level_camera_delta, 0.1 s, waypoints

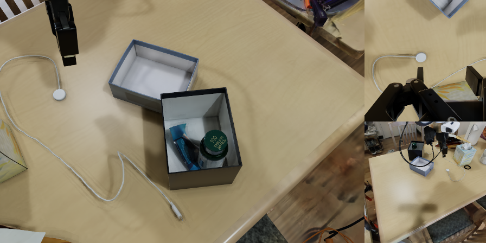R -203 414 356, -17 97 -15, 39 -8 -92, 61. Camera 567, 1 89 46, 100 -1 0

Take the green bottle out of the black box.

R550492470505508496501
